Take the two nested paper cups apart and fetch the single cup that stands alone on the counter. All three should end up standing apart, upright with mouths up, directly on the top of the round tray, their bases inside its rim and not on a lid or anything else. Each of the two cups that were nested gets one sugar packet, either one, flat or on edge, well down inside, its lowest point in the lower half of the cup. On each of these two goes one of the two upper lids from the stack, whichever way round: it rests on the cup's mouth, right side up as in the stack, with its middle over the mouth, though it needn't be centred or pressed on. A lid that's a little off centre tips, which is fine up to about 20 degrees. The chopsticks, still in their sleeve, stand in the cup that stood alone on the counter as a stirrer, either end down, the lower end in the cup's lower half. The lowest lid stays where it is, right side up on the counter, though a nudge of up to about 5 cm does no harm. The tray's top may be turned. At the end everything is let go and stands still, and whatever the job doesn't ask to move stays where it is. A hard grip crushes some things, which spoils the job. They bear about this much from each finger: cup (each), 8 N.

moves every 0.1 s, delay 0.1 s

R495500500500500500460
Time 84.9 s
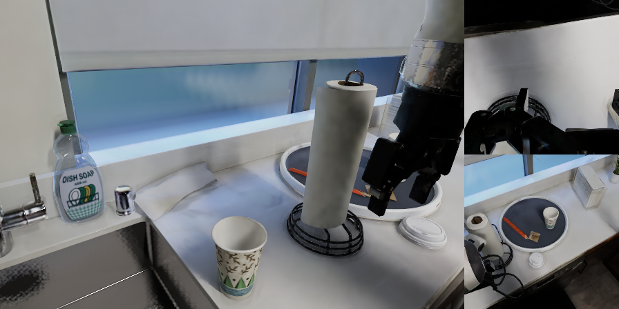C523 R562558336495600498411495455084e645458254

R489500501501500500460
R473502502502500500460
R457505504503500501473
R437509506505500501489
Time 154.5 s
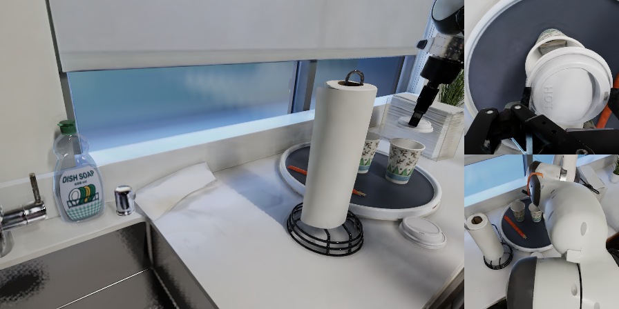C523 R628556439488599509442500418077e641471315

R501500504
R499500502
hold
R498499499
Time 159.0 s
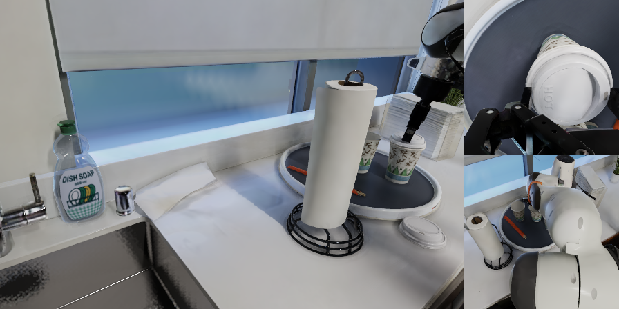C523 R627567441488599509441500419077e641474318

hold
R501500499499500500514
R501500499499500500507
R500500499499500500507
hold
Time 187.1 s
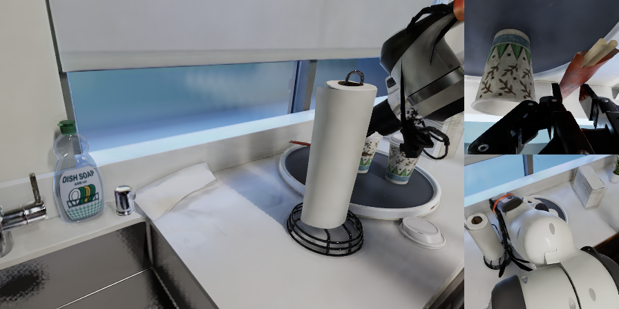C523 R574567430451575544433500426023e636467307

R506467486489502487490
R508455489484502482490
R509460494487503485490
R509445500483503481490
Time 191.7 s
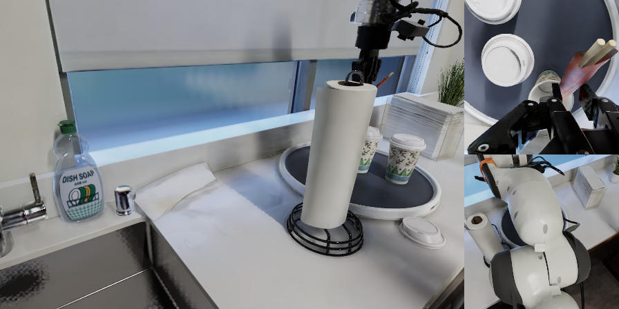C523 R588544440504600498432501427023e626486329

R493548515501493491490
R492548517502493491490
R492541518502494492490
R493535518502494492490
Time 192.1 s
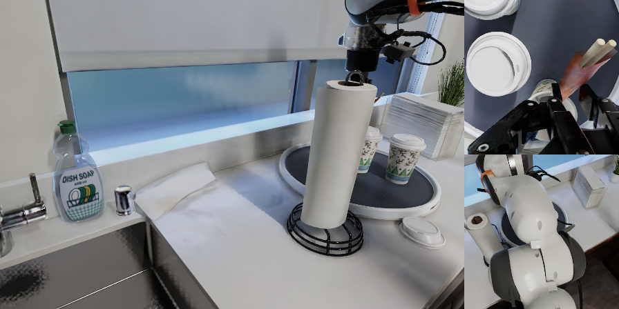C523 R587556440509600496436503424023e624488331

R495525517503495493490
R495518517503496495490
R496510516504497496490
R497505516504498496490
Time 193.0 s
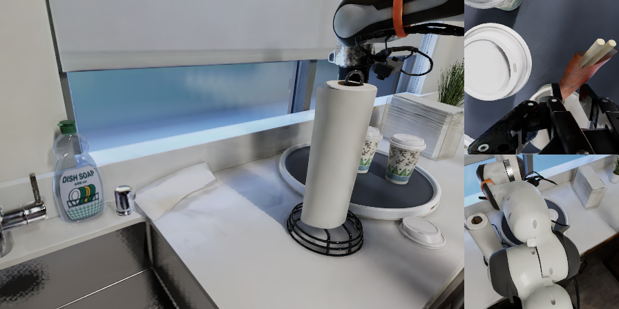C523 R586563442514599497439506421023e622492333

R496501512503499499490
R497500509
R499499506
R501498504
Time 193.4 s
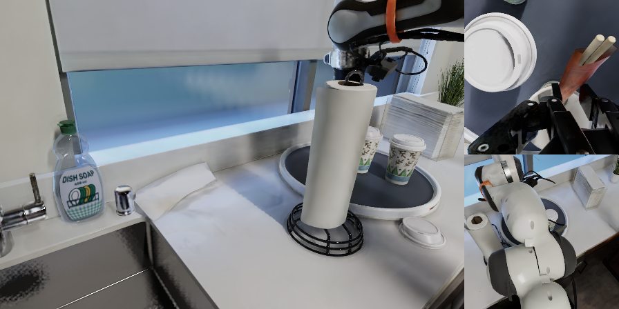C523 R585564444515599499440508421023e621494334

R501497502
R501496500
R500496500
R500496499
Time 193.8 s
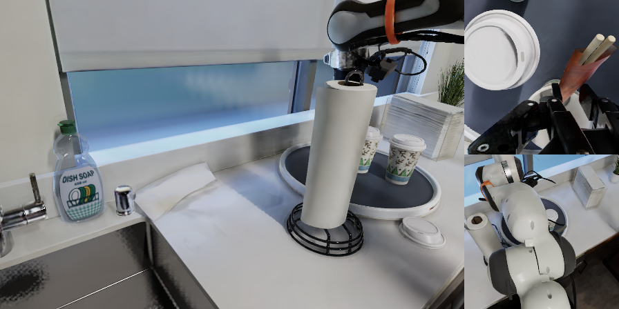C523 R585564445515599499439509421023e621495334

R501497499
R501498498
R501498498
R501498498
R501498498
R501498498
R501498498
R501498498
R501499498
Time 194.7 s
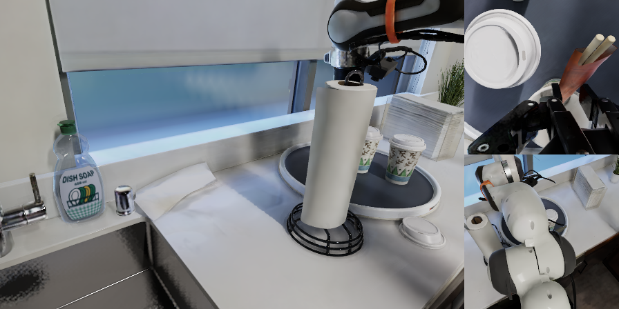C523 R585563445515599500439509421023e621495334

R501500498
R501501498
R500501497
R500501497
R500501497
R500501497499500500521
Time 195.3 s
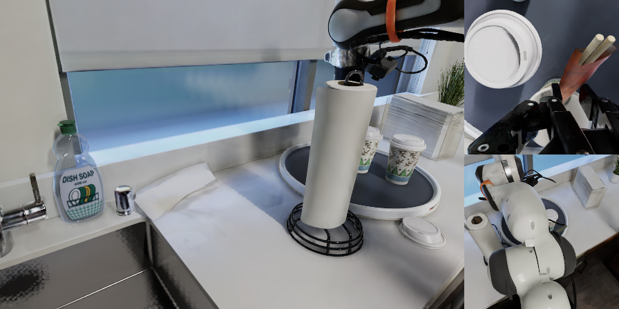C523 R585563445515599500439509421023e621495334

R500501498499500500521
R500500498499500500521
R500500499499500500512
hold
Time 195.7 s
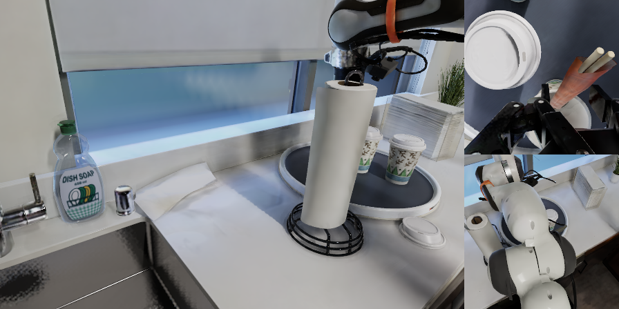C523 R585564445515599500439509421044e621494334

hold
hold
hold
hold
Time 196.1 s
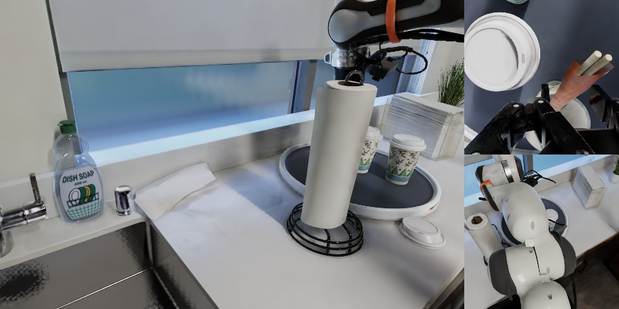C523 R586564445515599499440508421044e621494334

hold
R498499501
R496494503502500502500
R494489506503500503500
R490480511505500506500
R486473515507499509500
R486475515506499509500
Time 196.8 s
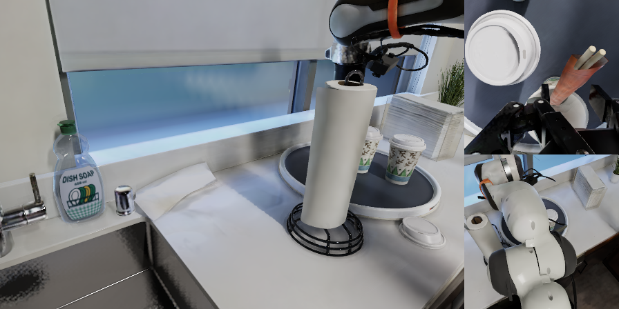C523 R584559446512599502440509421044e621493334

R488480513505499508500
R491490509503500505500
R493497507502500504500
R494502506502500503500
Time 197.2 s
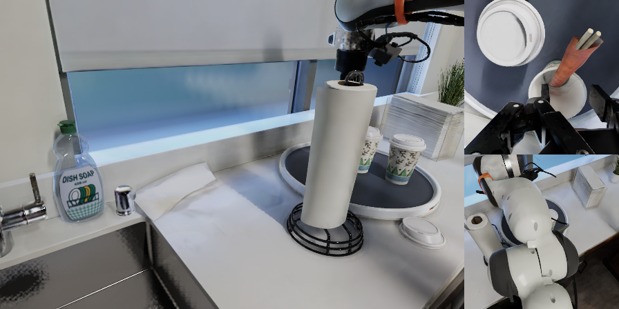C523 R582553448508600505440509421044e622492333

R494503505501500503500
R495503505
R495503504
R496503504
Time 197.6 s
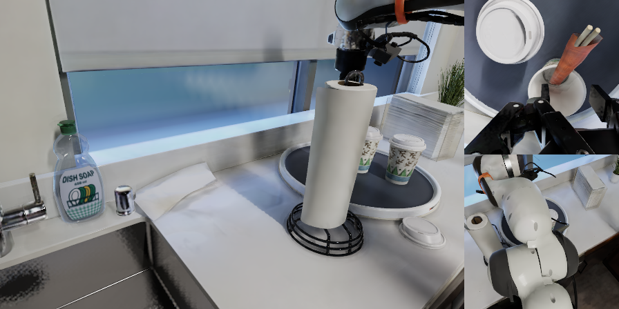C523 R582553448506600506440508421044e622492333

R498503504
R499503503
R499503502
R499503502
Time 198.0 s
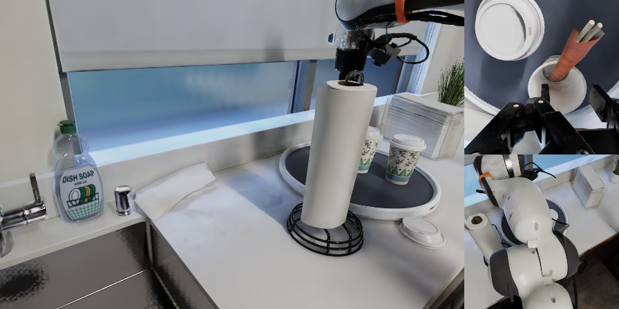C523 R581554449505600506440508421044e622492333

hold
hold
hold
R500498501
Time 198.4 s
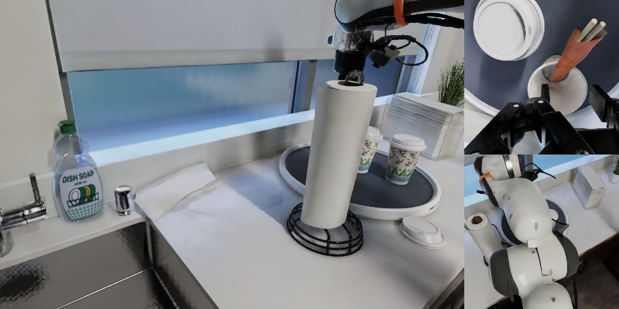C523 R581554449505600506440508421044e622493334

hold
hold
hold
hold
hold
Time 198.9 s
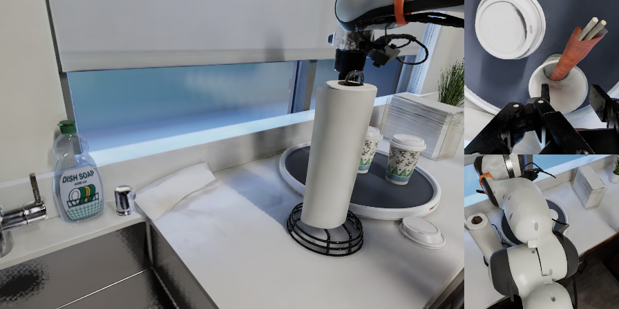C523 R581554449505600507440508421044e622493334

hold
hold
hold
hold
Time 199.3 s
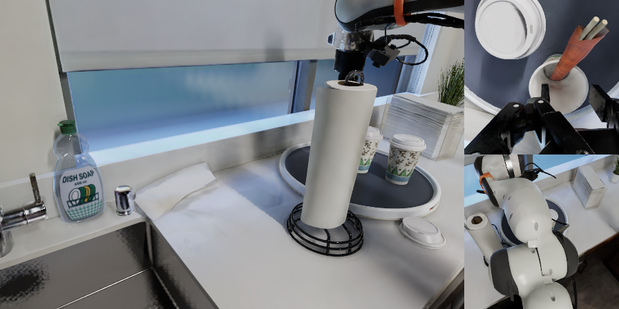C523 R581554450505600507440508421044e622493334

hold
hold
hold
hold
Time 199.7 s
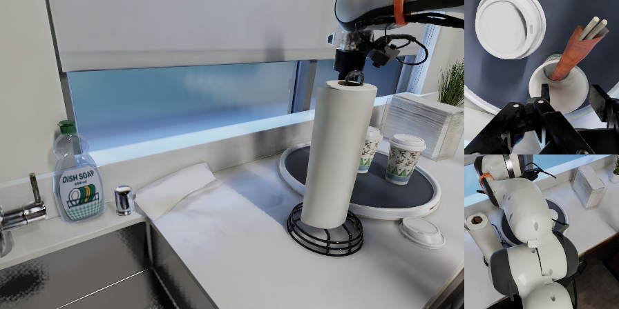C523 R581554450505600506440508421044e622493334

hold
hold
hold
hold
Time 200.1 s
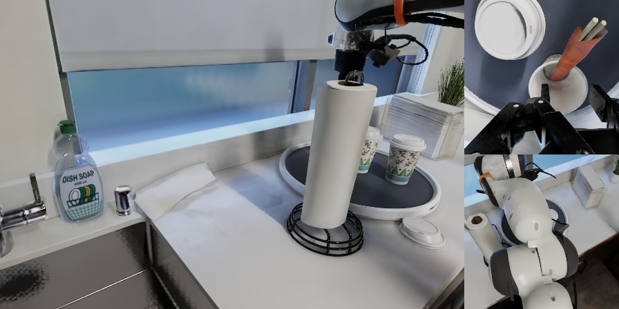C523 R581554449505600506440508421044e622493334

done
